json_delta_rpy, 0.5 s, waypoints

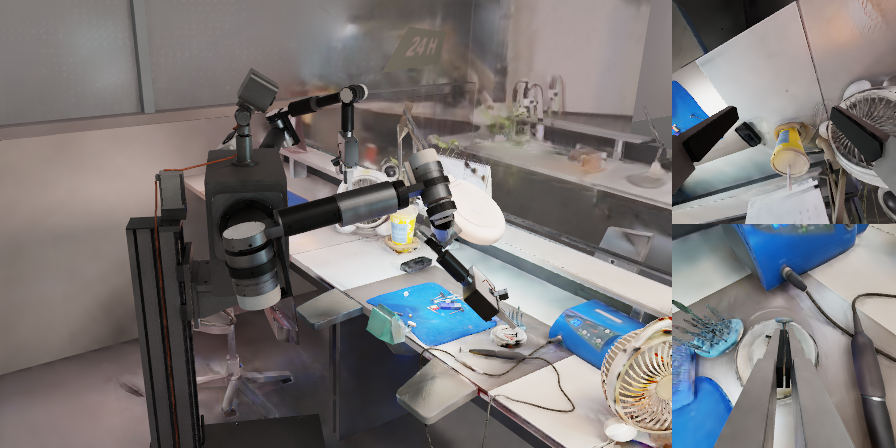R 725 -137 52, 69 -21 -69, -30 -95 0, 1. L 403 496 259, 1 0 -100, 0 100 0, 82. Base. Camera 55 -1516 861, 14 93 -34, 99 -15 0

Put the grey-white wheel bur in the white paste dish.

{"right": {"position": {"x": -5.6, "y": 2.9, "z": -22.0}, "grip": 0.00}, "left": {"position": {"x": 0.0, "y": 0.7, "z": 0.1}, "rotation": {"roll": 0.0, "pitch": 0.0, "yaw": 0.1}}}
